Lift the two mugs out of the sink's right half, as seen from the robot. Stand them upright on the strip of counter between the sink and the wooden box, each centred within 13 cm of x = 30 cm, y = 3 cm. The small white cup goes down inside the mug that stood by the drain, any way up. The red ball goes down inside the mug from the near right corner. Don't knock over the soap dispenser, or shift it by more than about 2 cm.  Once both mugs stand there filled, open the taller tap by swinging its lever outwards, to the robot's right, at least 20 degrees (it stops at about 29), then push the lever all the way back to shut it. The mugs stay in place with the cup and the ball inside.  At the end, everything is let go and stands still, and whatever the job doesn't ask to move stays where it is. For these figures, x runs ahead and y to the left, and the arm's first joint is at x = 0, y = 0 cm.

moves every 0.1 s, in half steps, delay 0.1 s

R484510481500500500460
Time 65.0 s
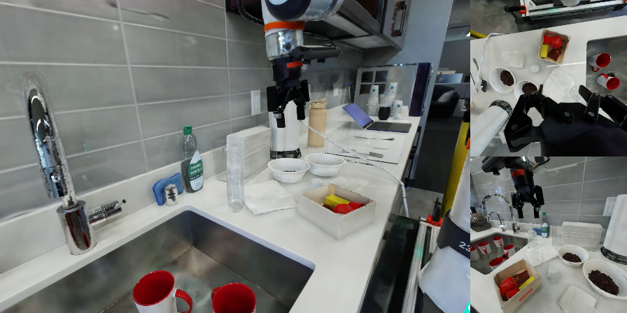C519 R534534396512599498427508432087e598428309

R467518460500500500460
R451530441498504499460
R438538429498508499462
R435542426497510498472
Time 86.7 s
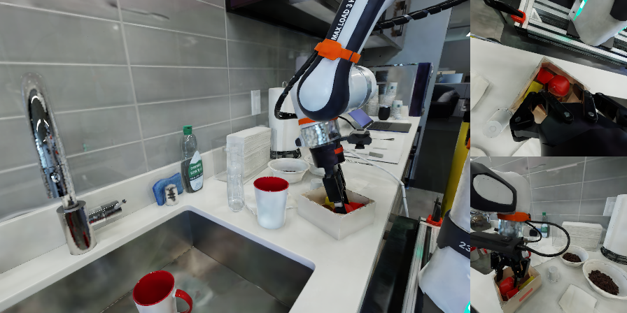C519 R561583369525593473452488413064e586428326

R503526500
R502522501
R502516504
R499512504
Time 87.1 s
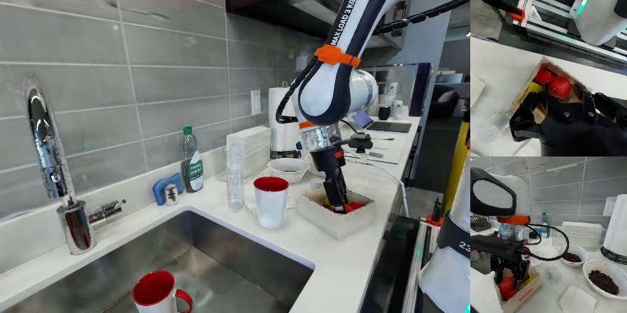C519 R562585368525593473452488413064e585428327

R499508504
R498508506502500501460
R498506506502500501460
R499506504502500501460
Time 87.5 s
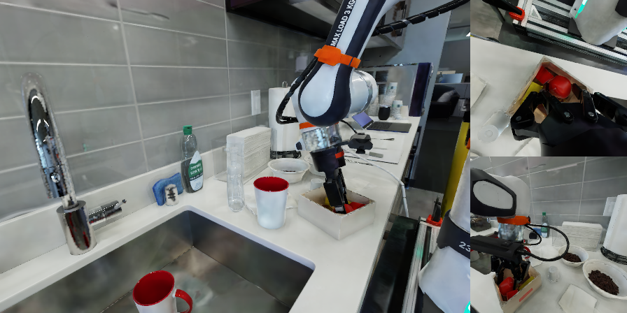C519 R562585368525593473452488413056e584428328

R500506503500500500460
R500506503500500500460
R500506503500500500460
R500504503500500500460
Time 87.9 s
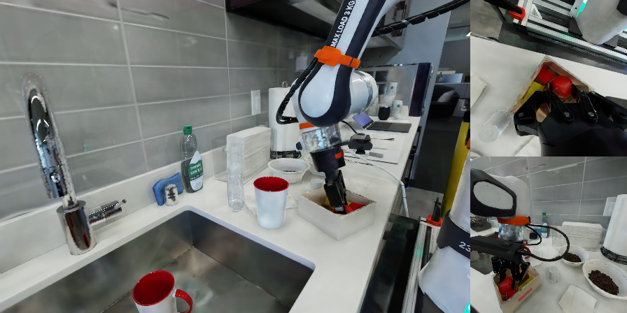C519 R562585369525593474452488413046e584428328

hold
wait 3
R498478503
R495454507
R476418513
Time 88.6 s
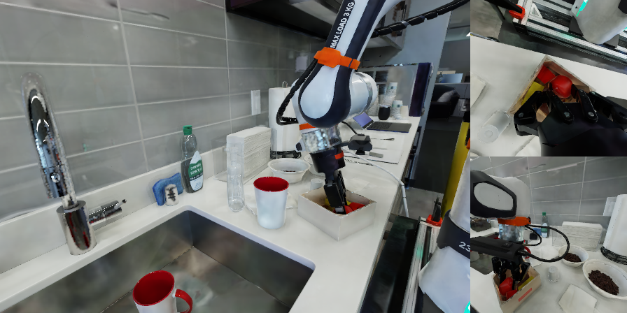C519 R562586369525593474452488413046e584428328

R458384514
R429364513507502507490
R404358507514504515490
R385368496520508524490
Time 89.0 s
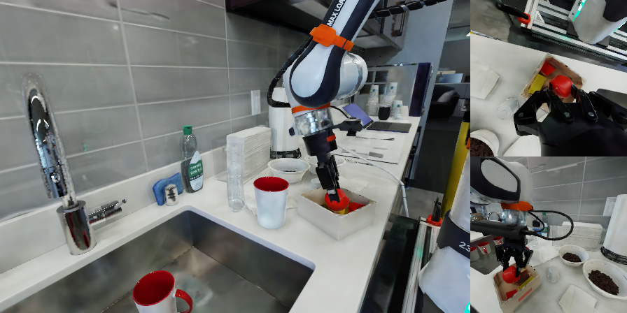C519 R556574374525594476452490413046e589428322

R377378490525510530490
R383406485525510527490
R391430484523508526490
R403452485520508524490
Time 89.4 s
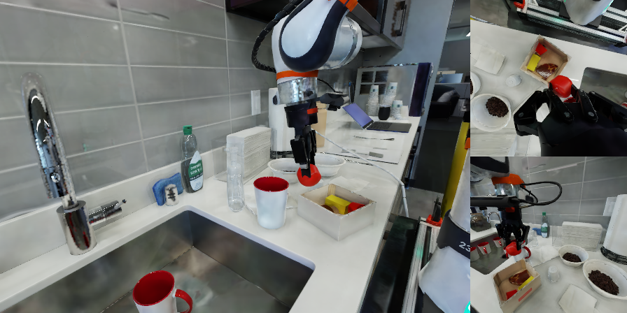C519 R539559376513598488450496414046e597428311

R426470484513506519490
R437484485510504514490
R446492486505504511490
R449496486503504510490
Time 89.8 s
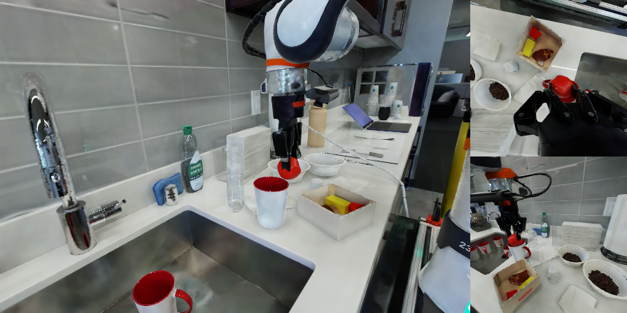C519 R528555377505600497448500415046e599428308

R454498485500502507490
R458500487498502506490
R460498486499502504490
R461498489
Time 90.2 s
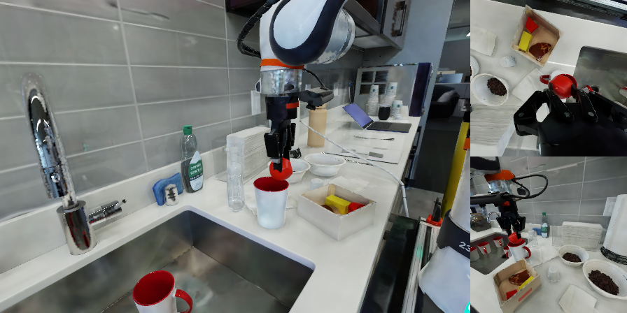C519 R523555377502600500448501415046e598428309

R462498488499502504490
R464496489
R467496488
R472494487
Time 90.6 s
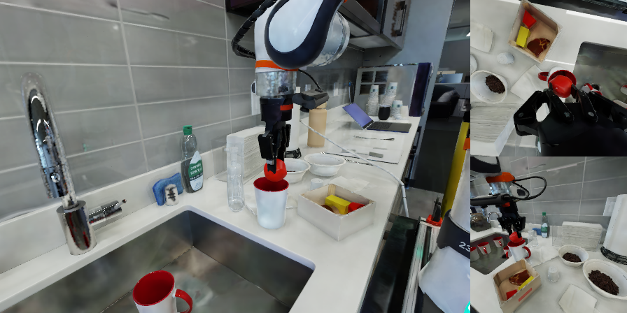C519 R520556377502600501447502415046e596428311

R478494487
R482494487
R483494486
R483494486
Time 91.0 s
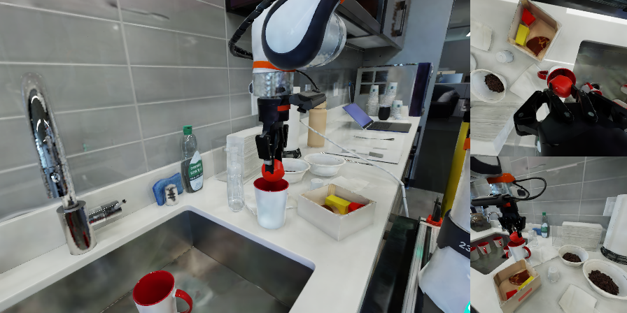C519 R519556377502600501447502415046e595427311

R483492486
R487494488
R493494493
R498496496
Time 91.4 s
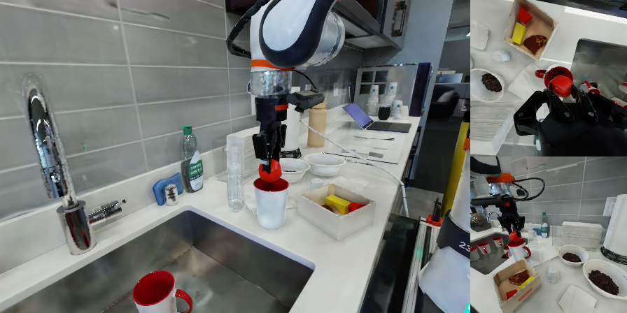C519 R517556376500600500447500415046e594427311

hold
R504498498
R504500498
R504500498
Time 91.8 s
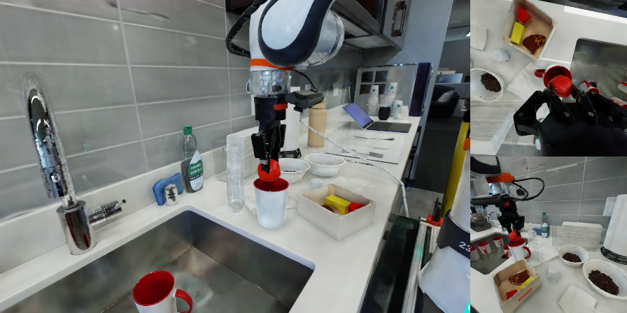C519 R517555375500600500446500416046e594427311

hold
hold
hold
hold
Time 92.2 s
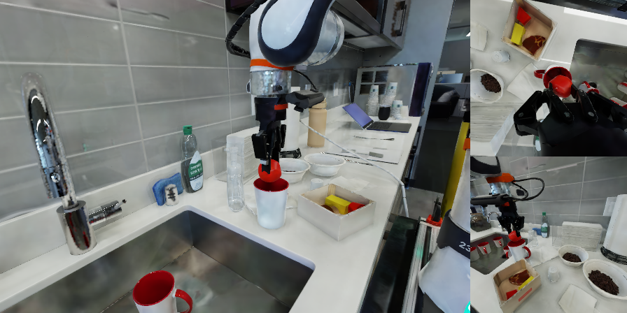C519 R517555375500600500446500416046e594427311

R502514501
R503526502
R503536502
R503534502
R502536504
R502532504
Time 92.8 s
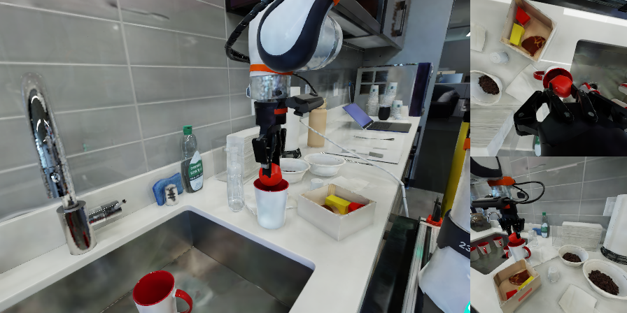C519 R517558375501600499446500416046e593427313

R502532504
R502530504
R502530504
R502528504
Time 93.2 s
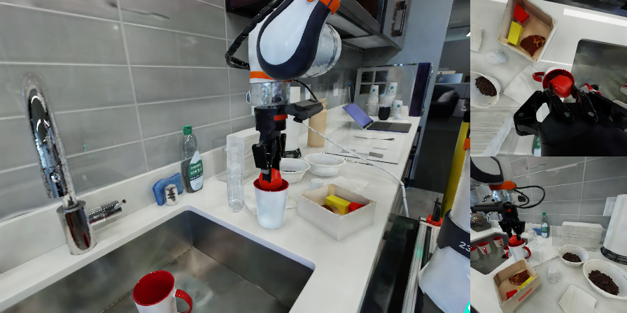C519 R517561375502600498446499416046e590427315

R502526504
R502520504
R502514504
R502510504504500505514
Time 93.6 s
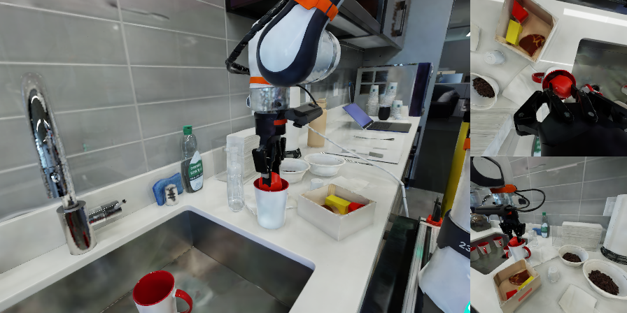C519 R517564375502600498446499416046e589427316

R502508504504500505511
R503508502502500504511
R503506502502500501505
R503502502
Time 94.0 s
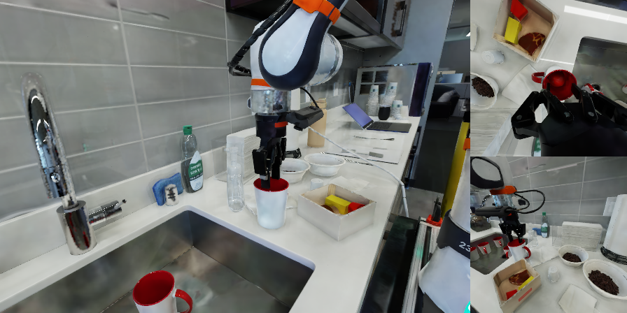C519 R517565375500600500446500416057e589427316

R502500504
R502500504
hold
hold
hold
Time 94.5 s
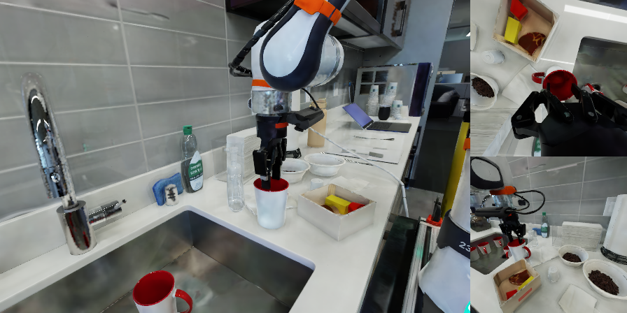C519 R517565375500600500446500416057e589427316

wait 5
R491478496
R481456489
R455454473
R433456457
R417464441
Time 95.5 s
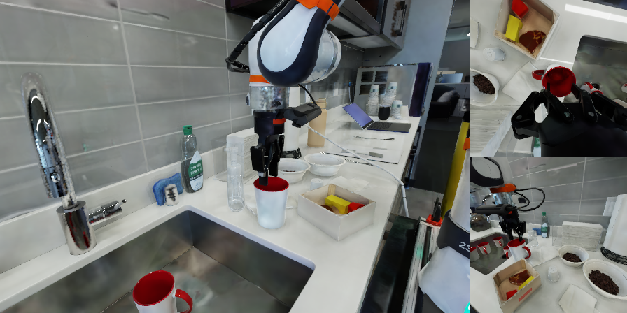C519 R515562375499600501447500415057e589427315

R432476447
R431488446499502502479
R426496445502500504479
R414502441504498505483
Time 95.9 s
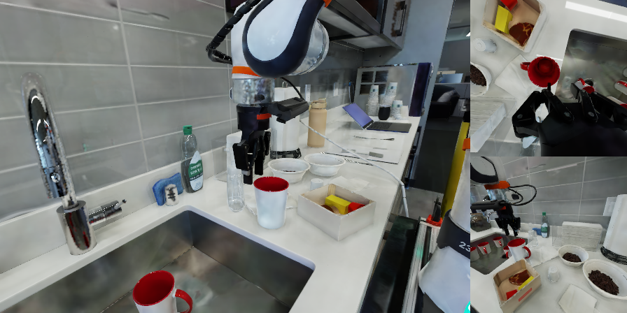C519 R505559369498600502449501414048e588427314

R427504450504500505493
R426516449504498508500
R423524450506496509500
R416532445507494510500
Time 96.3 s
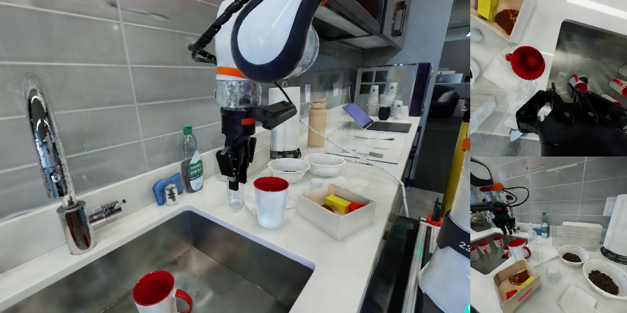C519 R495559362494600505453502412035e585427315

R432528454507496507500
R432536454507496507500
R432542454507494510500
R426550449511492513500
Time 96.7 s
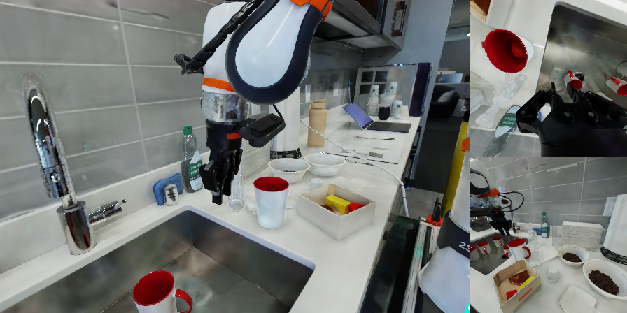C519 R486564356488599508457503410035e579428317

R441544455507496510500
R441550453506496509500
R436554452506494512500
R427558448507492515500
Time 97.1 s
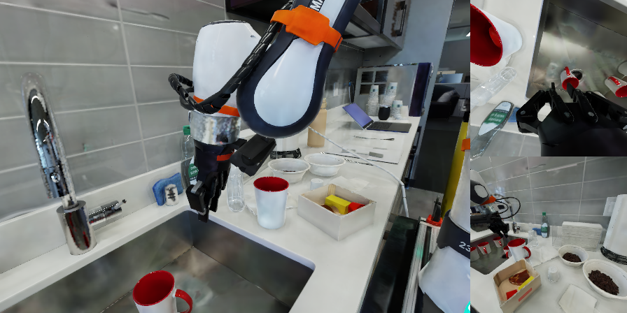C519 R479570351482598513461505408035e571430322

R441550455503496512500
R441556455502496511500
R434558458505496511500
R428562453506494512500
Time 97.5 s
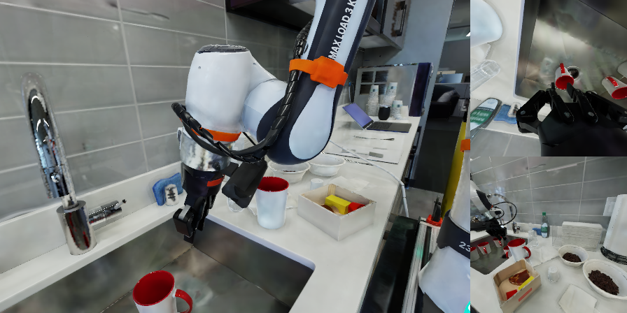C519 R472578345475596515466506406035e561433327

R438552463505496511500
R435558463503498510500
R431560463505498511500
R427562460505498511500
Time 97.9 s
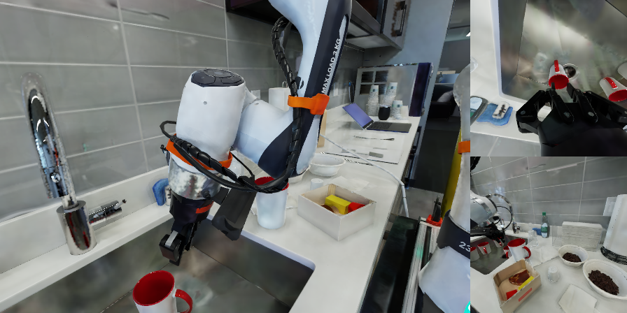C519 R465585339470594516470507405035e550439328

R436554466504500508500
R439552471503502507500
R445546478
R451542482
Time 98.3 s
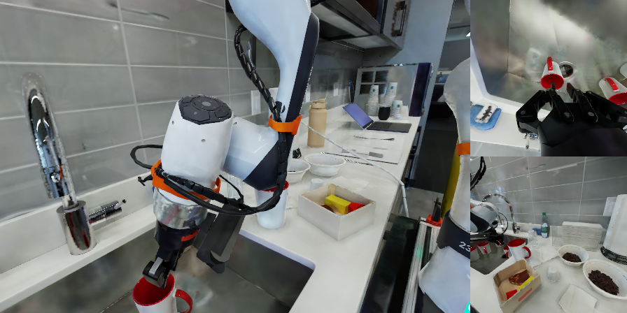C519 R459593334467593517471508404035e540445326

R456536486
R462530488
R467524488
R470518486
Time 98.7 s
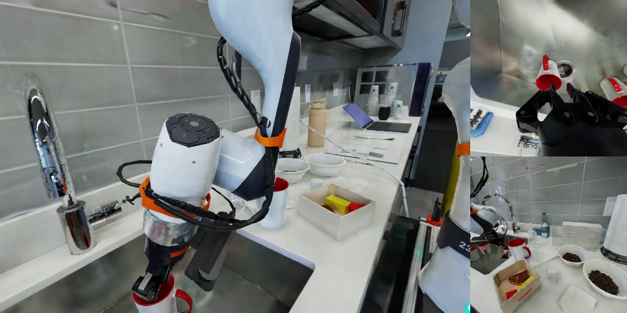C519 R454598332467593517471507405035e535450325

R472516487
R473514486
R473516486
R477512488
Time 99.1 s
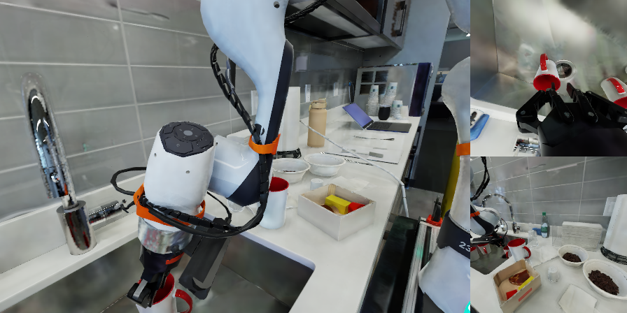C519 R452601332467593517471507405035e533452325

R481508489
R483504490
R484500491
R486498492
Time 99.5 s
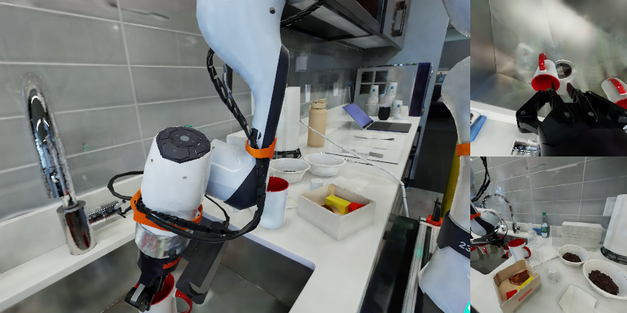C519 R452602331467593517471507404035e531453325

R487498491
R489500492
R492502497
R494502501
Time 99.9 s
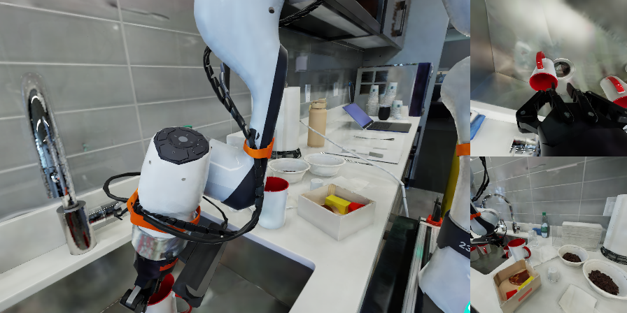C519 R450602330466592517471507405035e531453324

R499502504
R500500503
hold
hold
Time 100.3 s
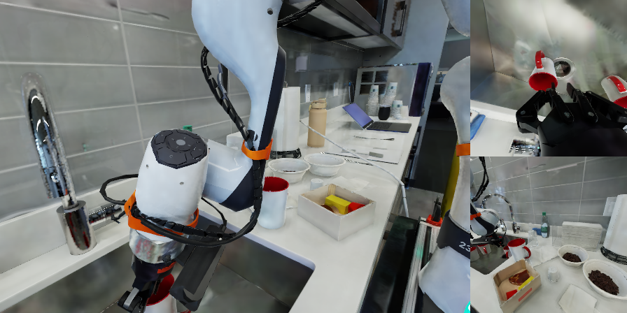C519 R450602330466592518470508405035e530454324

hold
R493520510
R486536517
R480546520
R479552519
R481548516
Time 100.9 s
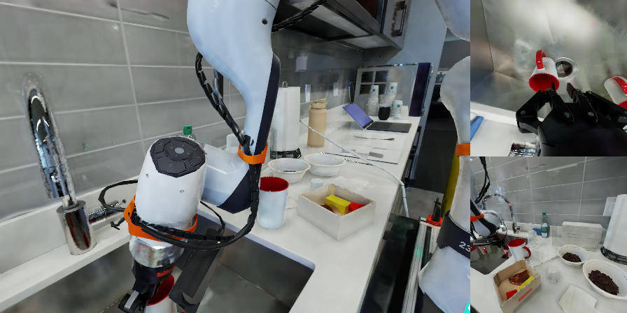C519 R448605331466592519470509405035e528457324

R483542513
R484534508
R485526507
R489518505
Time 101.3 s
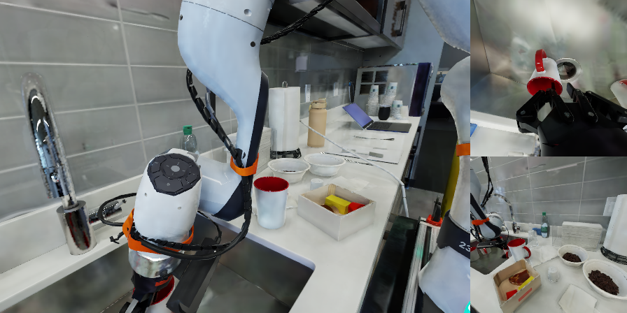C519 R446611333466592520470509405035e524462325

R492516504
R493518503
R493516503
R497512500
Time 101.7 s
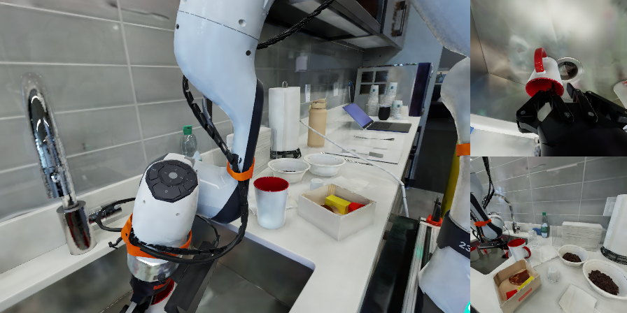C519 R445614334466592520470509405035e523464325

R498506499
hold
hold
hold
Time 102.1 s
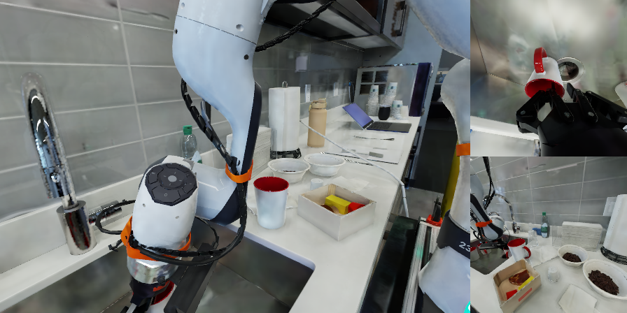C519 R445615334466592520470509405035e522465325

hold
R501500498497498498464
R502500497497498498464
R501502496498498499468
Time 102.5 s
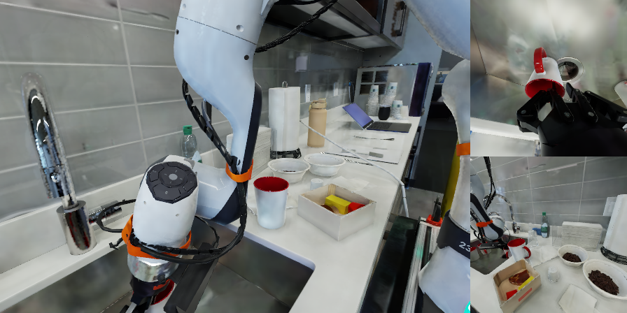C519 R445614334466592519470508405027e522465326

R500502497498498499478
R500502500500498497488
R501502498500498497490
R503502500501500498490
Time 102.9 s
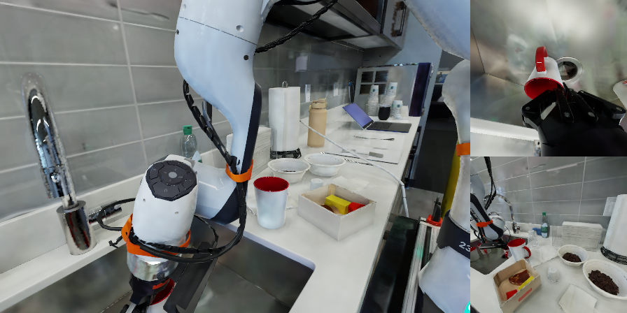C519 R444614334466592518471508405009e522465327

R506504499500500500490
R507504500
R507504500
R507504500
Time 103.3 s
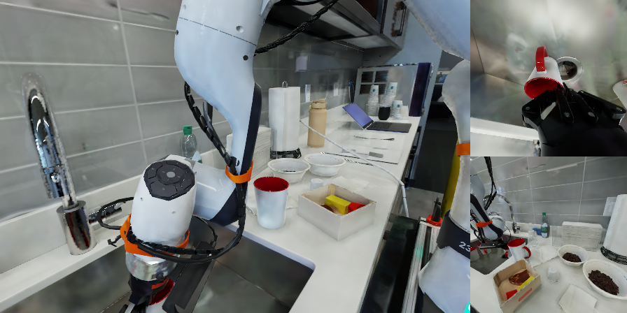C519 R444614334466592518471508405009e522465327

R506504499
R504502501
R504502501
R504502501
R504502501
R504502501
R504502501
R504502501
R504502501
R504476501
R502452501500500500490
R512408501500488500490
R522366504500474500490
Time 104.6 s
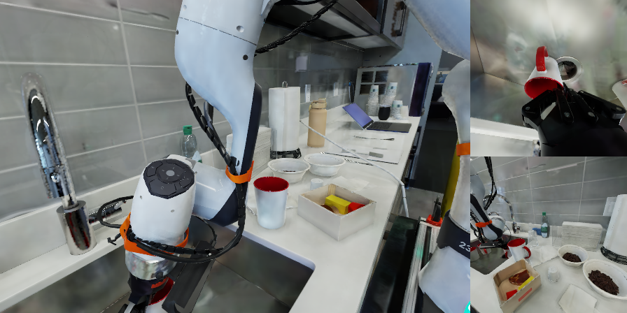C519 R444613333466593517472507404009e523464327

R545334513503462502491
R543356519505470503491
R563350523506468502491
R573362518504464501491
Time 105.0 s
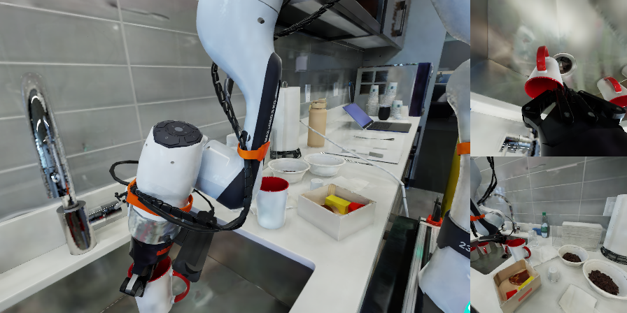C519 R446599334464593510487506401009e532454330

R568384512506468499491
R574386516504466501491
R568402519507472500491
R568408519507472500491
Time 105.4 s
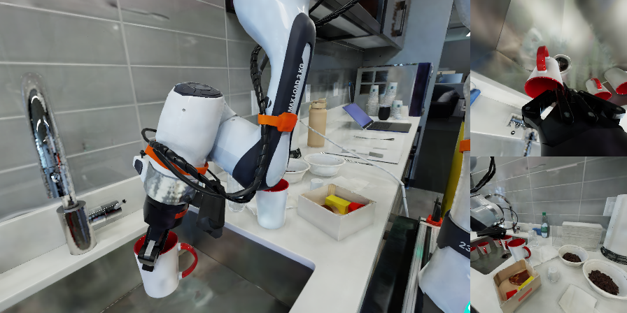C519 R452585335462593503502504400009e545444336

R568418522510472500491
R566426520510474497491
R567436526512474497491
R563448525513478495491
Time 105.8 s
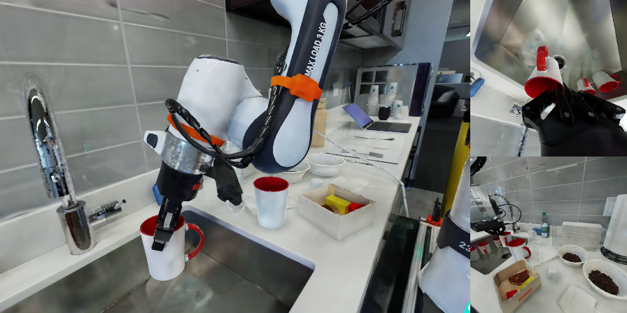C519 R458575336460592496515502401009e559438342

R563458525513478495491
R565454529513476495491
R582438534513466495491
R594422540511456495491e690510572
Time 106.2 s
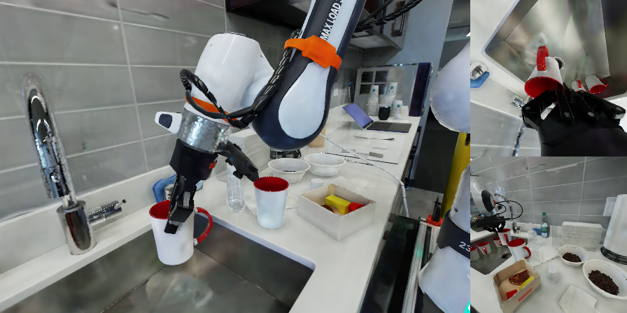C519 R465568338461592494525504403009e572435345

R607408542510446497491e734544603
R613390544504436501491e770580624
R614372547500432507491e795614627
R580386533495448511491e740608601
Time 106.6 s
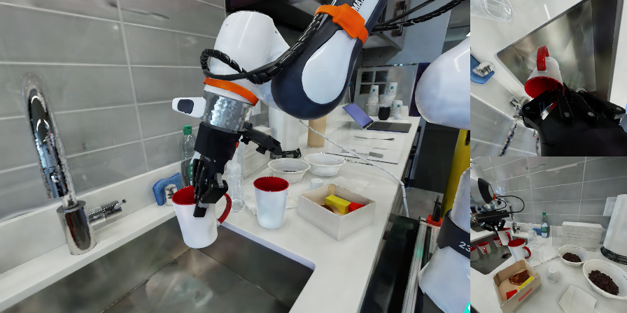C519 R479561344470595493545507411009e592437351

R578392521491452513491
R584406506493448510491
R598416504497442505491
R608416511498442506491
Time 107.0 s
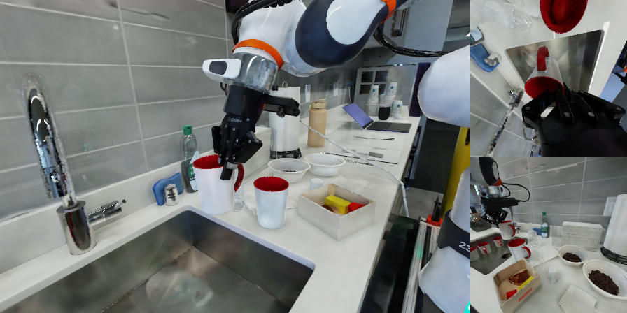C519 R491547351469594483565507424009e624451362

R605424511497446505491
R600432508495450504491
R588442504495454504491
R585450504496456502491
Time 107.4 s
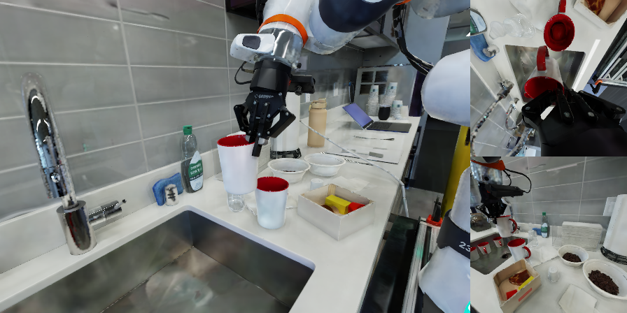C519 R506538355474593476581508442009e643466361

R587454506497458500491
R587456508497458500491e552568483
R592464509499460502491e551568477
R596472510496460502491
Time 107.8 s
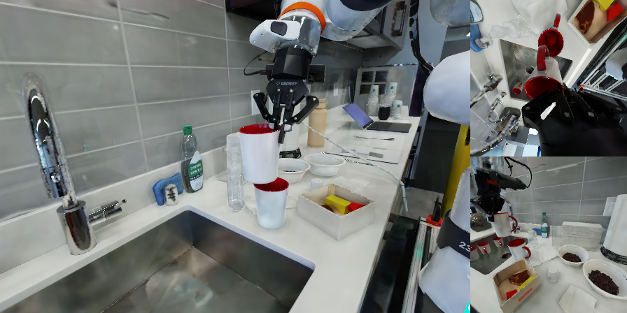C519 R519533357479593471591508459009e652477358

R599478509496460502491
R600492505496460502491
R599502502496460502491
R598512501496460502491e541528436
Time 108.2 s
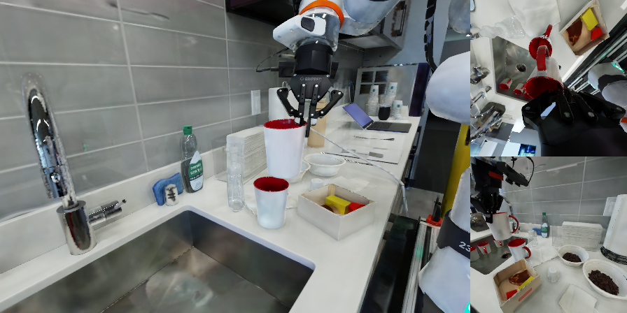C519 R533532360484593468597508475009e659486354

R571510497496470502491e529506442
R559534493497470500491
R551552487496470499491
R547562487497470498491
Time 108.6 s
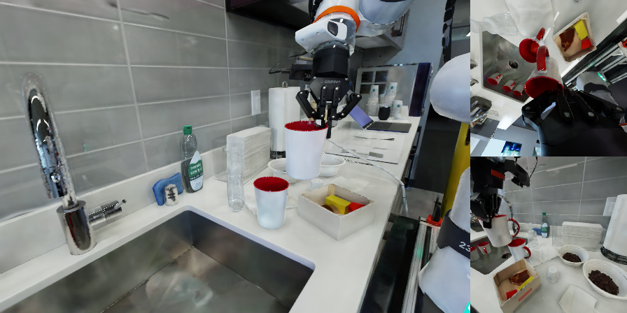C519 R544534362488593466599509489009e663490346

R536554491498476499491e508488469
R519548491498482499491e502478477
R506542492500488500491
R496540495501492498491
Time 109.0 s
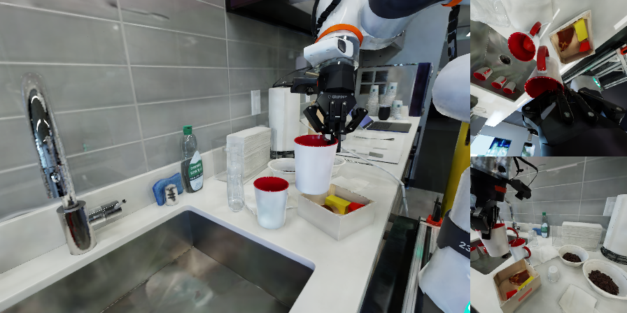C519 R548541361491593464600509499009e665491343

R492538497502494497491
R494534498501496496491
R493532500501496496491
R493530500501496496491
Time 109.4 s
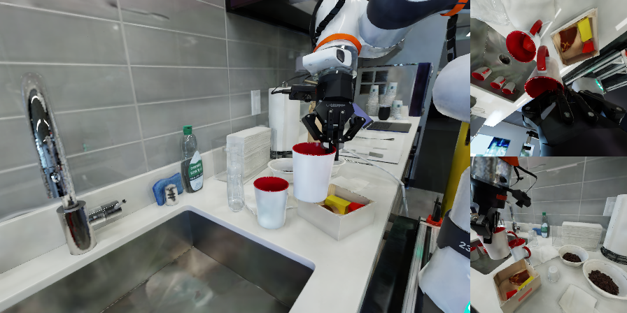C519 R547545360490593464599510499009e665491343

R493530500501494496491e487460505
R494528498501494496491e487462508
R496522499502494497491
R497518500502494497491
